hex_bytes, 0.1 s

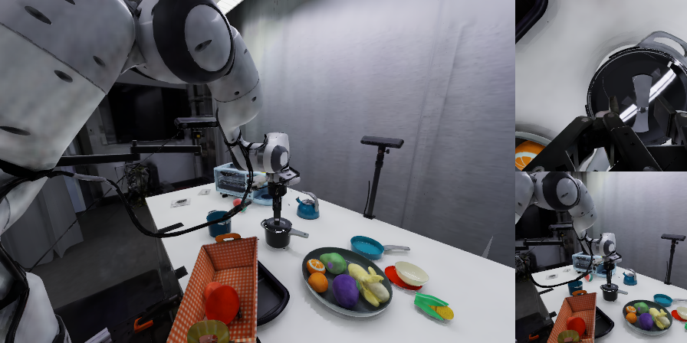R 68 385 673, -1 100 -2, 9 2 100, 40. Camera 497, -1 26 97, 100 3 0

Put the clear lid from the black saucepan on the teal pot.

8068007FA80080080089A
